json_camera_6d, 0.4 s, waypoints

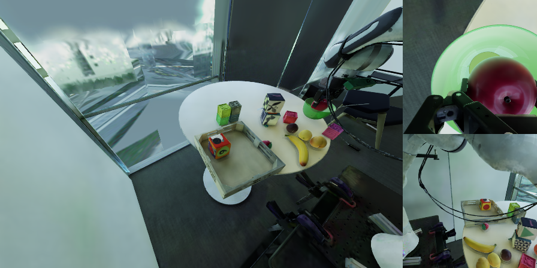R 692 -169 752, 1 71 71, -97 17 -16, 72. Camera 516, -1 -69 -72
{"arm": {"position": [0.692, -0.169, 0.752], "rotation": [0.234, 0.687, -0.688, -0.972, 0.171, -0.160], "gripper": 0.072}}

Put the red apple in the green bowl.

{"arm": {"position": [0.696, -0.146, 0.779], "rotation": [0.241, 0.698, -0.675, -0.971, 0.180, -0.160], "gripper": 0.032}}
